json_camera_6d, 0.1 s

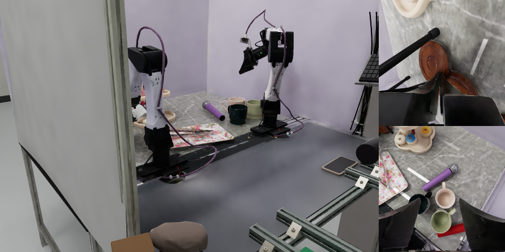R 267 -292 1652, -85 35 40, 28 -35 89, 86. L -319 16 1467, -13 40 91, 59 76 -26, 0. Camera 583, 0 -93 -36
{"right": {"position": [0.267, -0.292, 1.652], "rotation": [-0.454, -0.869, -0.197, 0.279, -0.349, 0.895], "gripper": 0.086}, "left": {"position": [-0.319, 0.016, 1.467], "rotation": [0.795, -0.505, 0.335, 0.593, 0.763, -0.258], "gripper": 0.000}}

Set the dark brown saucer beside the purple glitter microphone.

{"right": {"position": [0.267, -0.293, 1.652], "rotation": [-0.453, -0.869, -0.197, 0.279, -0.349, 0.895], "gripper": 0.087}, "left": {"position": [-0.299, 0.039, 1.448], "rotation": [0.789, -0.509, 0.344, 0.605, 0.741, -0.291], "gripper": 0.000}}
